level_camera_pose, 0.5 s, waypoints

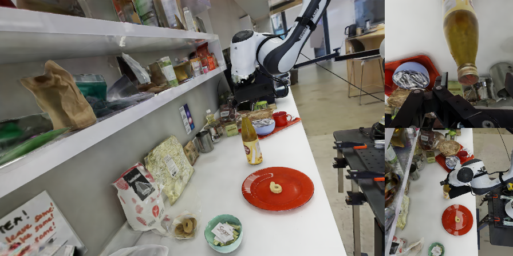R 166 247 840, -5 87 49, -100 -3 -5, 72. Camera 537, -9 29 95, 95 31 0
R542562460495587549400497495072

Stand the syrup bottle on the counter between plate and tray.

R544558456497588547400500493072
